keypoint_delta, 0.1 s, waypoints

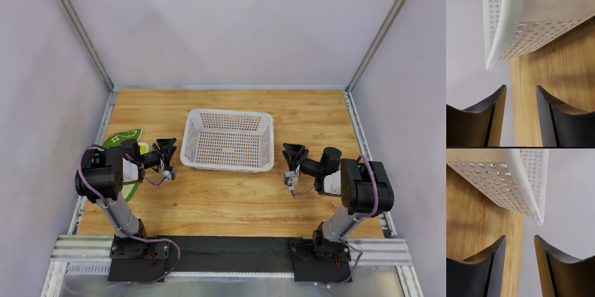R 230 882 512, -82 21 53, -9 -97 25, 35. L -204 902 549, 84 23 49, -8 95 -30, 35. Camera 975, -1 86 51, 100 1 0

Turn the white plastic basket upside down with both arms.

R500493500494484502488490477 L497488494513475500516462469
